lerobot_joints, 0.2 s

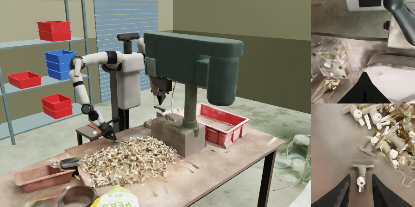R joints -31 93 -74 -101 28 -19 -28, 260 -332 35, 25 54 -81, 90 -43 -1, 29. L joints -83 84 -119 -135 -74 -22 -26, 168 152 122, 11 -26 -96, 8 96 -25, 0. Camera 1577 -1185 832, -69 63 -34, 67 74 0
{"right_j1.pos": -30.5, "right_j2.pos": 92.6, "right_j3.pos": -73.9, "right_j4.pos": -101.5, "right_j5.pos": 28.1, "right_j6.pos": -18.6, "right_j7.pos": -28.2, "right_grip.pos": 32, "left_j1.pos": -82.8, "left_j2.pos": 84.1, "left_j3.pos": -119.2, "left_j4.pos": -134.7, "left_j5.pos": -73.8, "left_j6.pos": -22.4, "left_j7.pos": -25.6, "left_grip.pos": 0}

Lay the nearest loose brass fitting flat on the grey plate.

{"right_j1.pos": -29.6, "right_j2.pos": 91.3, "right_j3.pos": -73.5, "right_j4.pos": -100.1, "right_j5.pos": 27.4, "right_j6.pos": -18.9, "right_j7.pos": -27.8, "right_grip.pos": 33, "left_j1.pos": -82.8, "left_j2.pos": 84.1, "left_j3.pos": -119.2, "left_j4.pos": -134.7, "left_j5.pos": -73.8, "left_j6.pos": -22.4, "left_j7.pos": -25.6, "left_grip.pos": 0}
